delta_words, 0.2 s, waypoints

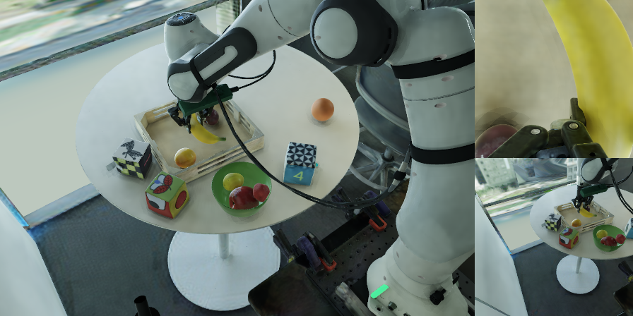R -125 800 796, 1 100 0, -87 1 -49, 33. Camera 879, 0 76 64, 100 0 0

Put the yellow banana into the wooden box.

R left 12 down 31 away 9 tipaway 0 close 33
